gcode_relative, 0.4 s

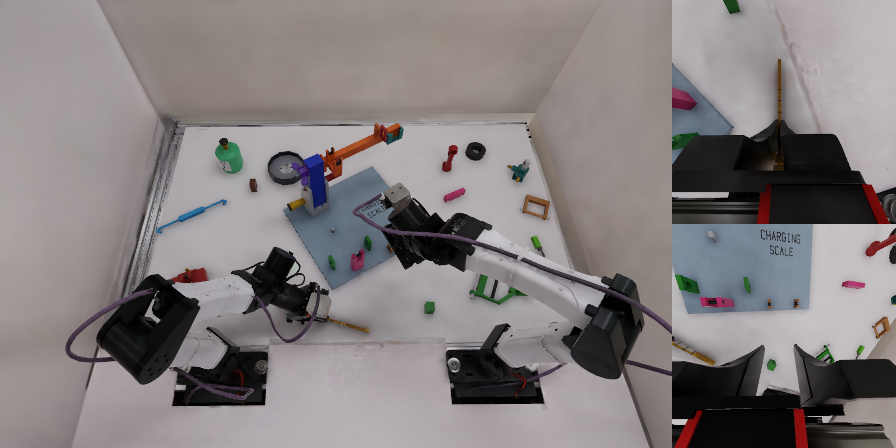R 232 -126 150, 57 11 -81, 47 -85 22, 46. L 110 76 20, -23 -83 -51, -96 28 -2, 6. Camera -169 41 950, 50 1 -87, -1 -100 -1

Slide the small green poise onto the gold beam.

T1 G91 G1 X-30.3 Y-12.4 Z-11.8 A1.0 B10.8 C-11.0 S46.2
T2 G91 G1 X0.0 Y0.0 Z0.0 A0.0 B0.0 C0.0 S0.0
